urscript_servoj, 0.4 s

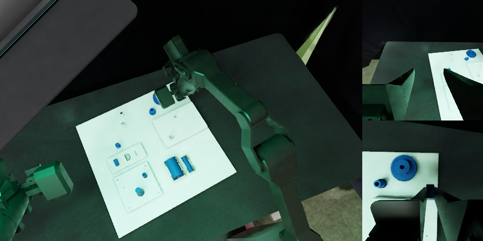R joints 10 137 122 -54 1 1, 539 -155 63, 34 5 -94, 15 -99 0, 9. L joints -1 71 74 -45 -1 -1, 353 243 282, 75 -1 -66, 0 -100 1, 50. Camera 131 -8 757, 41 -14 -90, -36 -93 -2
servoj([0.1789, 2.3909, 2.1215, -0.9510, 0.0114, 0.0245]) # right
rq_move(228) # right
servoj([-0.0200, 1.2342, 1.2943, -0.7808, -0.0091, -0.0208]) # left
rq_move(106) # left

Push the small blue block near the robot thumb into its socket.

servoj([0.3183, 2.3809, 2.0928, -0.9506, 0.0476, 0.1645]) # right
rq_move(255) # right
rq_move(107) # left
